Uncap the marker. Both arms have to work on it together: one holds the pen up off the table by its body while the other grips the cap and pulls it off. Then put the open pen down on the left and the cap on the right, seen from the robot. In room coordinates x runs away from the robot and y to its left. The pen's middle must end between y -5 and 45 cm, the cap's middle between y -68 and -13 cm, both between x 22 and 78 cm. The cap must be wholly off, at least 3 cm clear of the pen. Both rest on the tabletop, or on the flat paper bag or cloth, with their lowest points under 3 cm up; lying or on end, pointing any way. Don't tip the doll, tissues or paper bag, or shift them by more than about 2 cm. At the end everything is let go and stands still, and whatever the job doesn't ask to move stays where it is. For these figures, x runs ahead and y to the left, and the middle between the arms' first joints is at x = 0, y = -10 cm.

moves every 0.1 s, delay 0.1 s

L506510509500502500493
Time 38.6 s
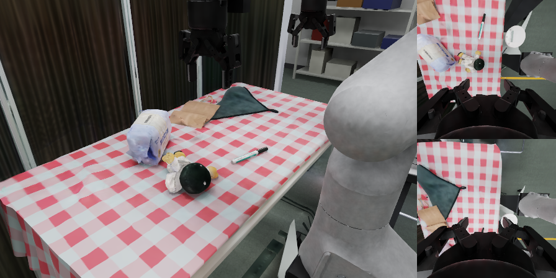C528 R580551495504600499578497437085e669464419 L500551399502600497576497436085e589463324

L512520519500504500493
L518532530501504500489
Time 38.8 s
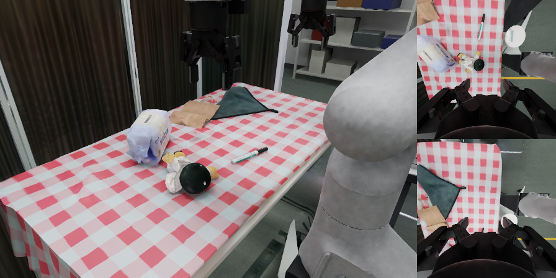C528 R580551495504600499578497437085e669464419 L501553401502600497575497434080e588463324

L518534532501503500494
L518535531501504500490
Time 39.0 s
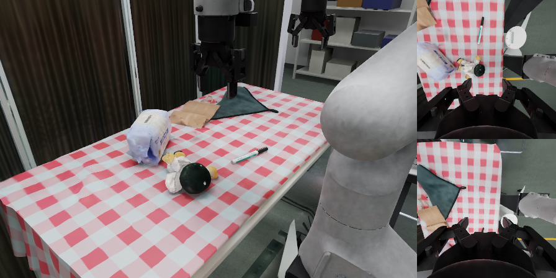C528 R580551495504600499578497437085e669464419 L505559407502600497573497432074e585462326

L518534532501504501494
L518535532501504501487
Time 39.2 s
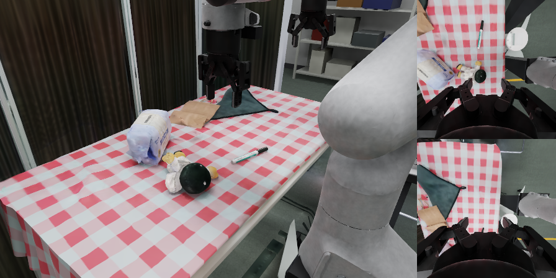C528 R580551495504600499578497437085e669464419 L509567413501600497571497429069e581460330

L518535531501504500493
L518536530501503500487
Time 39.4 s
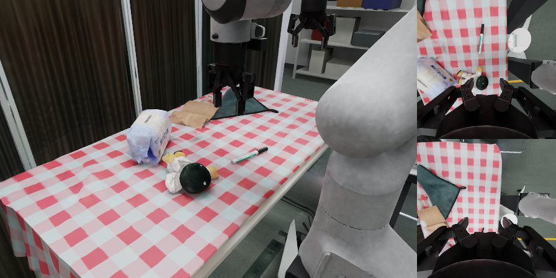C528 R580551495504600499578497437085e669464419 L513574419500600498568498427062e576458335

L517536531501503500493
L518537530501504500489
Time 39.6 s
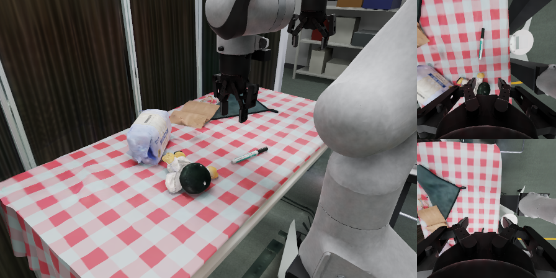C528 R580551495504600499578497437085e669464419 L516581425500600498567498425054e571456341

L517537530501504500494
L515537528501504500500
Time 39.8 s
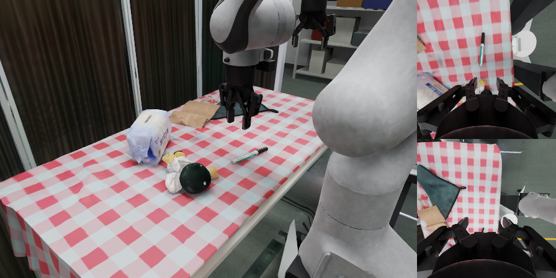C528 R580551495504600499578497437085e669464419 L520589431501600499564499423047e566456349

L514537526500504500500
L510534520500504500500
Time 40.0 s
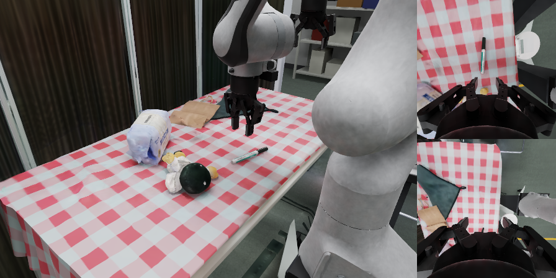C528 R580551495504600499578497437085e669464419 L524597436501600499562499421046e560457357

L507532516501504501500
L503523508
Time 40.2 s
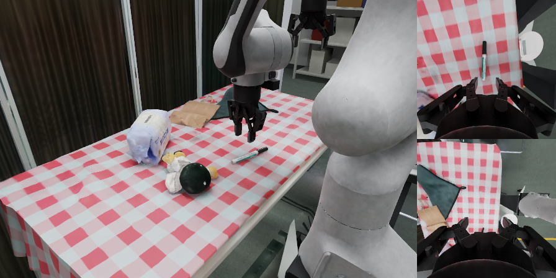C528 R580551495504600499578497437085e669464419 L526604440501600499559499419046e554458365

L501517503
L499506501
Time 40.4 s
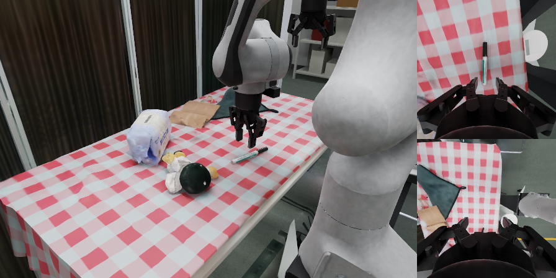C528 R580551495504600499578497437085e669464419 L527608441500600500558500419046e551460369

L498502501
hold
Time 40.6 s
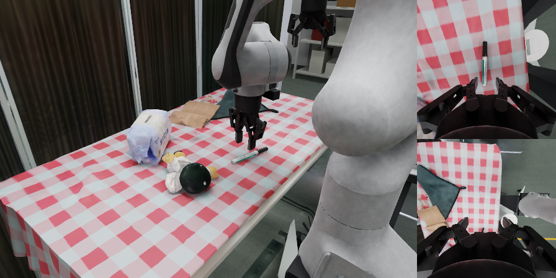C528 R580551495504600499578497437085e669464419 L526610441500600500558500419046e550460370

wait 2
L499507502
L498515504
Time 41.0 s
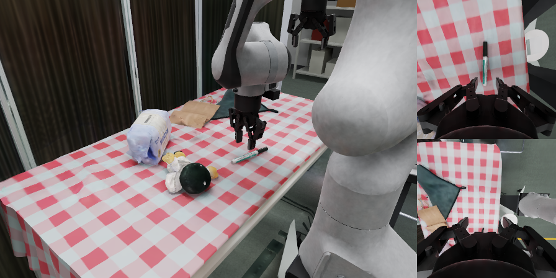C528 R580551495504600499578497437085e669464419 L526610441500600500558500419046e550460371

L498521505
L499521504
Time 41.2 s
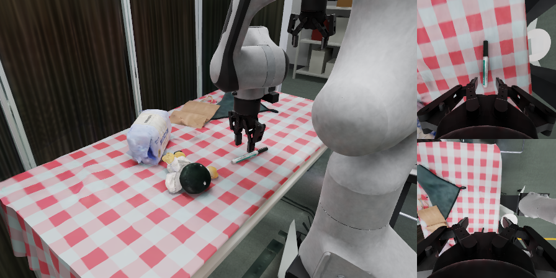C528 R580551495504600499578497437085e669464419 L526613442500600500558500419046e547462373

L500517502
L500516502
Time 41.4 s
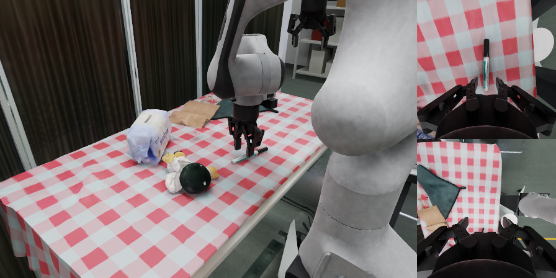C528 R580551495504600499578497437085e669464419 L526617443500600500558500419046e544464377

L499513502
L499511502
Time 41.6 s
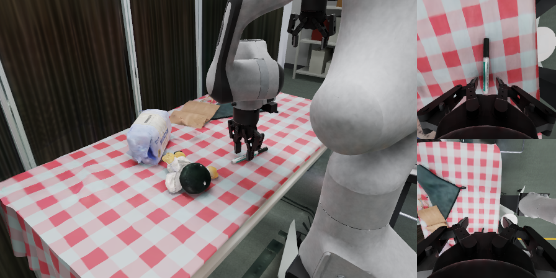C528 R580551495504600499578497437085e669464419 L526620443500600500558500419046e543465380

L500505501500499500460
L500503500500499500460
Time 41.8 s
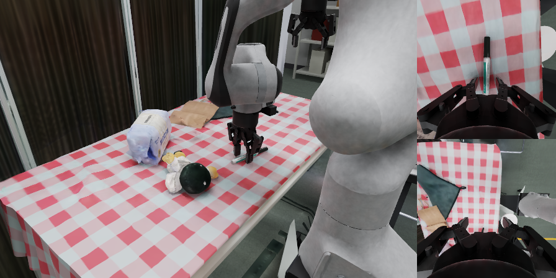C528 R580551495504600499578497437085e669464419 L526622443500600500558500419044e541466381

R492508494496500503492 L500501501500500500460
R484516487492500507492 L500500501500500500468
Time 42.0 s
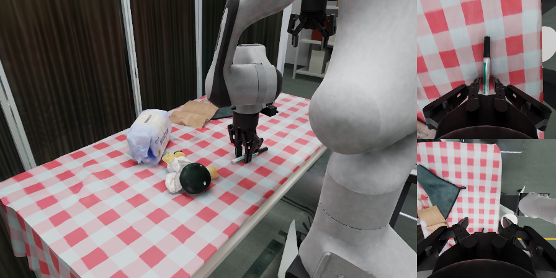C528 R580551494503600498578497437083e669464420 L526623443500600500559500419028e541467382

R474527481490500509487 L500500501500500500477
R469532478491500509493 L500500500500500500485
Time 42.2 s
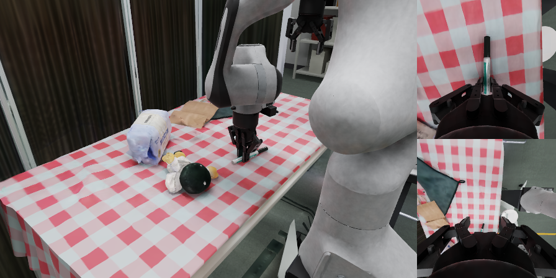C528 R576555491497600492578497437076e668463422 L526623443500600500559500419015e541467382

R465535474491500508488 L500491500500500500485
R464536473491500508493 L500482500500500500485
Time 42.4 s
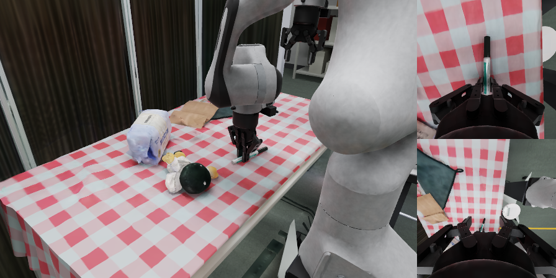C528 R569562486491599485578497437068e665461426 L526622443500600500559500419015e542466381

R465537473491500509488 L500470500500495500490
R465537473491500509492 L501465498500491500490
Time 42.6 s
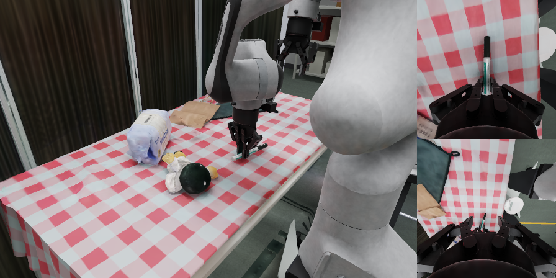C528 R562569480486597479578497437061e661459432 L525618443500600500560500420015e544464378

R467539473491501509487 L502464498500489499490
R466539474491501509492 L502465498500489499490
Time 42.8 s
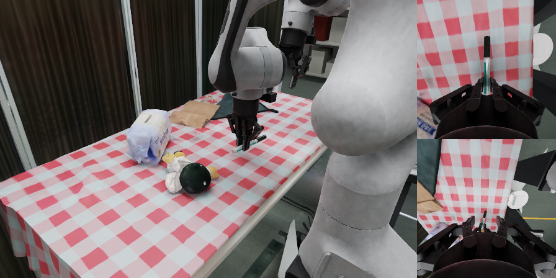C528 R556577474480594473578498437053e655457438 L525611443500600500566500425015e548461372

R468538475491500509493 L501473499500489499490
R470537476491500509500 L501480499499489500490
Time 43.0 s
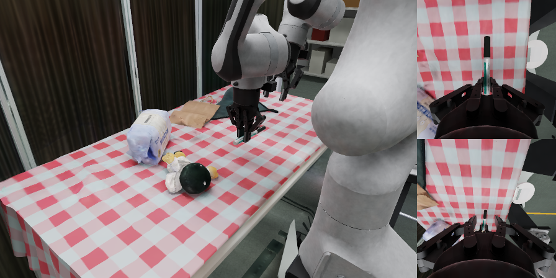C528 R549585469474591467578499437046e645456443 L525604443500600500572500431015e553459367

R475531481491501509500 L502491499499494500490
R481528485491501509500 L501496500
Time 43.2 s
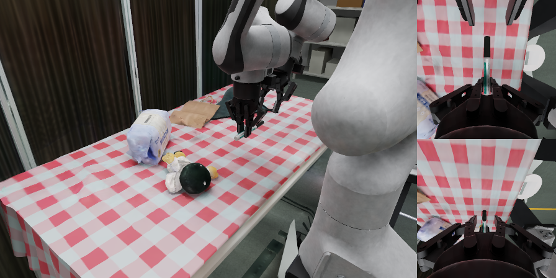C528 R544593464469587461577499437045e635456447 L526601443500600500577500436015e555458364

R488519490495500506500
R491513493
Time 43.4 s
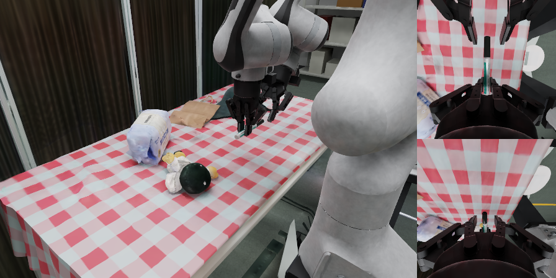C528 R541598461464583456577499436045e627457449 L526600443500600500577500436015e556458364

R495505496
R497502498
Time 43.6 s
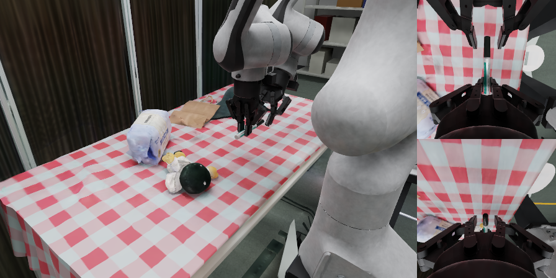C528 R539600460464582456577500437045e623458449 L526600443500600500577500436015e556458364

hold
hold
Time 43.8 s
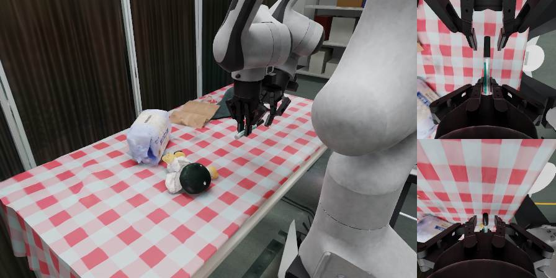C528 R539600459464582456577500436045e623458449 L526600443500600500577500436015e556458364

hold
hold
R500501500500500500460
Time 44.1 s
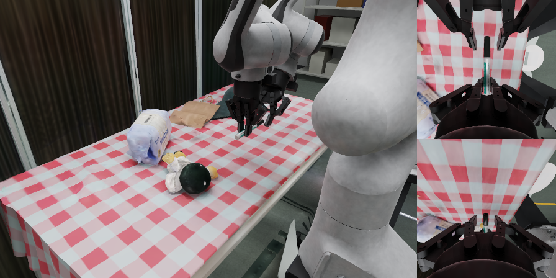C528 R539600459463582456577500436045e623458449 L526600443500600500577500436015e556458364

R500500500500500500460
R500500500500500500460
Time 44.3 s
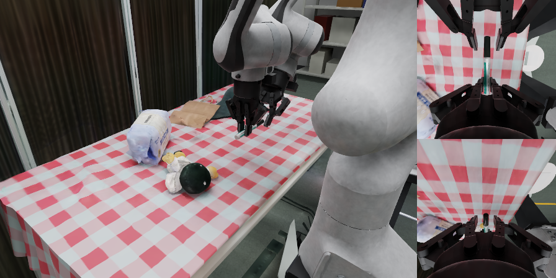C528 R539600459463582456577500436036e623458449 L526600443500600500577500436015e556458364

R500500500500500500469
R500500500500500500478
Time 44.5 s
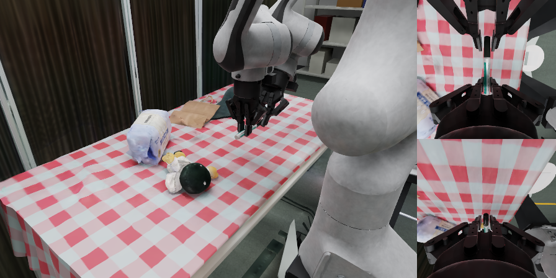C528 R539600459463582456577500436018e623458449 L526600443500600500577500436015e556458364

R500500500500500500486
R501500502500500500486 L499500498
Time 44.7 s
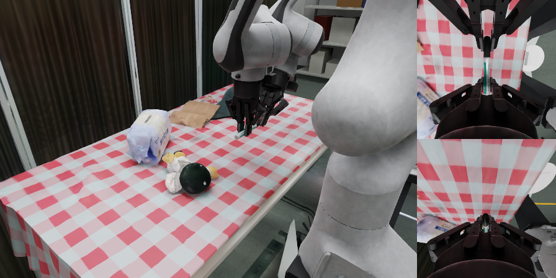C528 R539600459463582456577500437014e623458449 L526600443500600500577500436015e556458364

R502500503500500500486 L498500496
R505500507 L495500493
R508500510 L493500490
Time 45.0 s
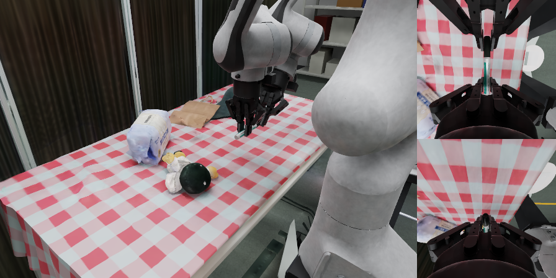C528 R539600459463582455577500437014e623458449 L526600443500600500577500436015e556458364

R512500515 L489501485
R512499515 L488500485
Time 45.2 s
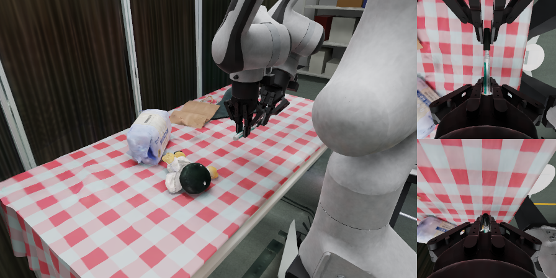C528 R541601462463582456577500436014e623458450 L524600441500600499577499436015e556458363

R513502512 L493499479501504500490
R513506513 L496499471501509500490
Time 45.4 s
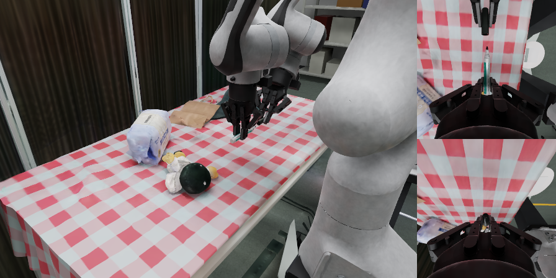C528 R543601465463582456577500436014e624458450 L522600437501600499576499435015e557457361

R513514512 L505501461501510500490
R510519511 L509502460501510501490
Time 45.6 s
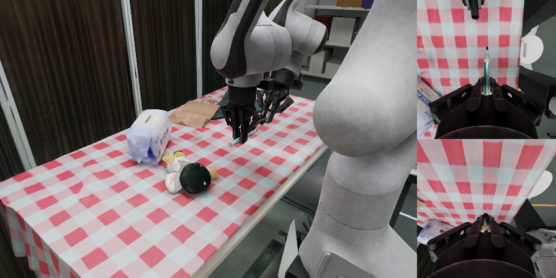C528 R546602468463582456577500436014e623458451 L522601430501600499571499430015e559457357

R506523508 L511516467500511500490
R503523506 L508529473501511500490
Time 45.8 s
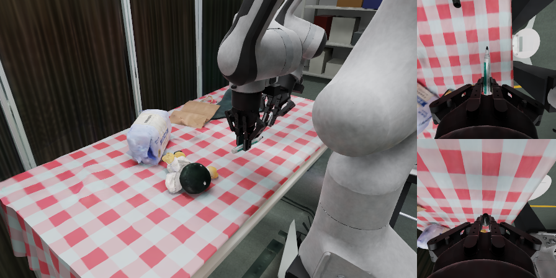C528 R548607470464582456577500436014e620459453 L524602422500600499565499424015e562456353

R502523504 L504540486501510500490
R502522503 L501541494501510500490
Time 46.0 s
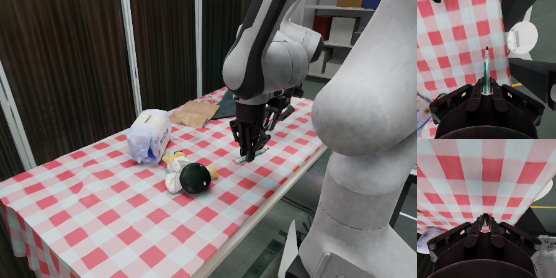C528 R548611471464582456577500437014e614461455 L526608417501600499559499419015e560456356

R501520502 L499531500500511500490
R500519501 L497523502500511500490
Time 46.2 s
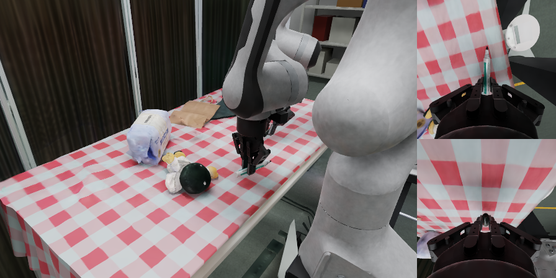C528 R549616472464582456577500437014e610463456 L527617416501600500552499415015e553458364

R499514500 L497513501500506501490
R499509500 L499509501
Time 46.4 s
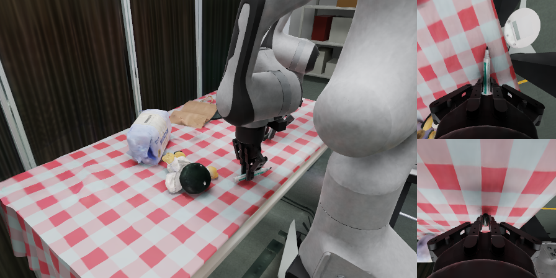C528 R549620472464582456577500437014e606465457 L526621416501600499546499411015e548460369

R499503500 L500504502
L499501502
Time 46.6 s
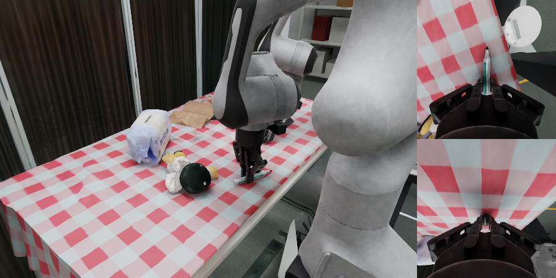C528 R549621472464582456577500437014e604466458 L526622416500600499546499411015e546461371

hold
hold
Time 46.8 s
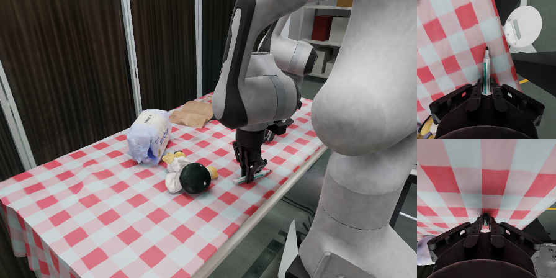C528 R549621472464582456577500437014e604466458 L526622416500600499546499411015e546461371

hold
R500500499500500500527 L499500500500500500526
